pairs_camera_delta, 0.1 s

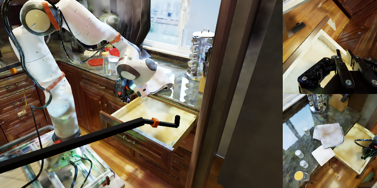R -112 31 1109, -46 49 74, 3 -83 56, 20. Camera 639, 0 -86 -51

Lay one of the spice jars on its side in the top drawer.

position x=+51 y=-65 z=+73 rotation rx=-1.4 ry=+1.0 rz=-8.0 grip=+39
